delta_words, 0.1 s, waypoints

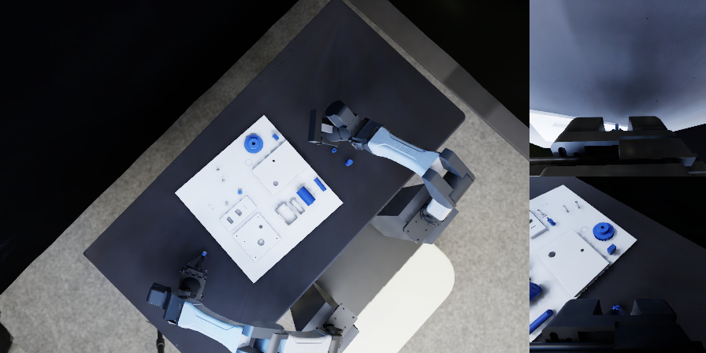R 179 1393 244, -61 79 6, 9 -1 100, 13. L -190 1385 -135, 14 89 43, -95 0 32, 9. Camera 1428, 0 100 8, 100 0 0

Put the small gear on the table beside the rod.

R right 2 down 4 near 1 tipnear 1 close 13 L right 5 down 8 ccw 1 tipright 2 close 1
